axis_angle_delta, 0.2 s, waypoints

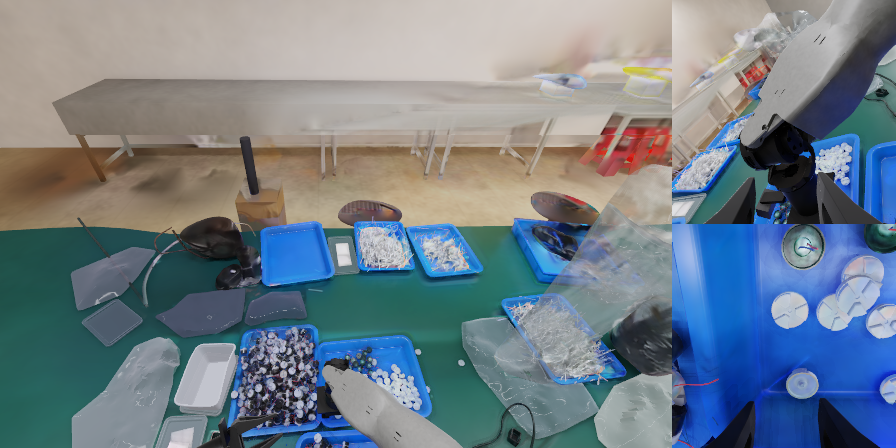R 492 49 43, 2 2 -100, 10 -99 -2, 34. L 368 172 308, 44 -90 1, -78 -38 -50, 33. Base. Camera 155 60 991, 78 -1 -62, 0 -100 1

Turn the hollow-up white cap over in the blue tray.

right position: 0.3 -0.3 0.1; rotation: -0.32 -0.56 -0.76 0.2; gripper: 3.5
left position: 0.0 0.0 0.0; gripper: 3.3
base: 0.0 0.0 0.0
